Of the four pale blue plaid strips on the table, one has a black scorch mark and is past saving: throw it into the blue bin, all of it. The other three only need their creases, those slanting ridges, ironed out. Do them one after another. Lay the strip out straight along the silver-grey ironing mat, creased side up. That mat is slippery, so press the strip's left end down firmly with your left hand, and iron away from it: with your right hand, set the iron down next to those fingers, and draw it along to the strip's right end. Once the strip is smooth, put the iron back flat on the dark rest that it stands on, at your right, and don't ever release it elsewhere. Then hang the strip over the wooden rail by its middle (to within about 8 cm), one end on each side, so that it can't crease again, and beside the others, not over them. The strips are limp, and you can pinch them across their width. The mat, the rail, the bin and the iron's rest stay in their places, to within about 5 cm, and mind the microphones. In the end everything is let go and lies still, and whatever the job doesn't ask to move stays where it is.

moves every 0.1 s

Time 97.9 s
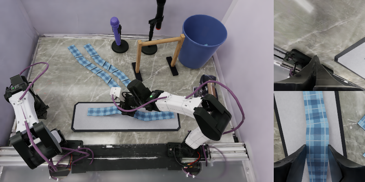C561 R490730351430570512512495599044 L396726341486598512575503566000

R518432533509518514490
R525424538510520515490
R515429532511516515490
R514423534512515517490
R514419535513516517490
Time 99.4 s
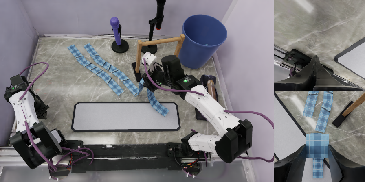C561 R517695374436558550555489583044 L396726341486598512575503566000

R509427521516509515490
R517416526517512516490
R511426520516509514490
R519415526518512515490
R512426520517509514490
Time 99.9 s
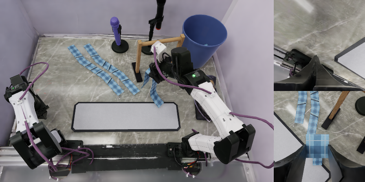C561 R524683380440552561566489575044 L396726341486598512575503566000

R520418525518512514490
R512429518516509513490
R520418524518512514490
R513430519516509512490
R522422525517512513490
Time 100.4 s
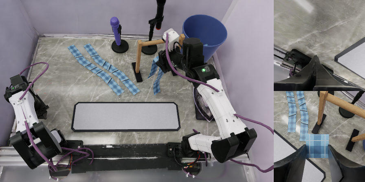C561 R531670387445545570575489566044 L396726341486598512575503566000

R527414528518515513490
R522422524517512512490
R526415525519514513490
R528414524519515513490
R524423520517513511490
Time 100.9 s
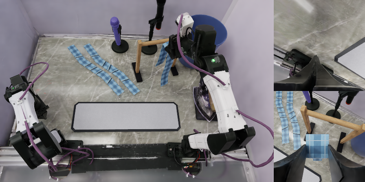C561 R541655396454537581585491552044 L396726341486598512575503566000

R529415522519515511490
R530414522519515512490
R524422517518512511490
R530418520519515511490
R523425522519515510490
